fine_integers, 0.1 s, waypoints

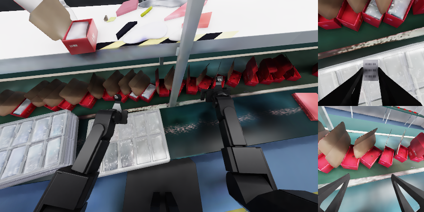R 612 -287 136, 85 -13 -51, -5 -98 18, 99. L 462 224 98, 43 -4 -90, -8 -100 0, 35. Base. Camera 218 25 639, 50 0 -87, 0 -100 0
61190,-28707,13606,25892,690,14424,9931,46153,22430,9838,30403,-1173,6925,3538,0,0,0

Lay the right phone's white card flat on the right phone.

61190,-28707,13606,25892,690,14424,9931,49791,20120,9600,29968,-3257,6828,3246,0,0,-2
